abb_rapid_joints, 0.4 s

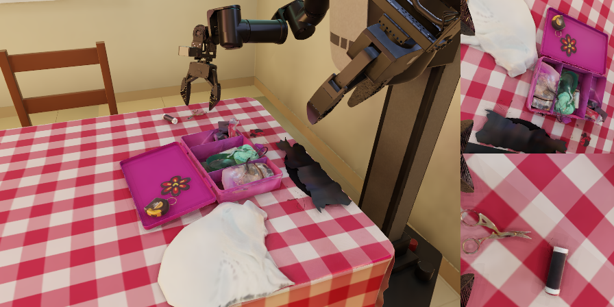R joints 15 -35 -14 -112 30 51 77, 329 -439 12, 24 20 -95, 63 -78 0, 90. L joints -120 95 -103 -141 51 59 -57, 330 248 296, 13 -49 -86, -97 -26 1, 91. Camera 675 650 546, -33 -78 -53, -92 40 0
T_ROB_R: MoveAbsJ [14.7,-34.9,-14.4,-112.2,29.9,51.3,77.0], vmax, fine, tool0;
T_ROB_R: g_MoveTo 90.2;
T_ROB_L: MoveAbsJ [-119.6,94.8,-102.6,-140.7,50.9,58.5,-56.8], vmax, fine, tool0;
T_ROB_L: g_MoveTo 91.4;

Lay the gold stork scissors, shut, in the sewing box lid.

T_ROB_R: MoveAbsJ [15.1,-34.7,-14.3,-111.8,29.8,50.5,76.5], vmax, fine, tool0;
T_ROB_R: g_MoveTo 66.1;
T_ROB_L: g_MoveTo 92.4;
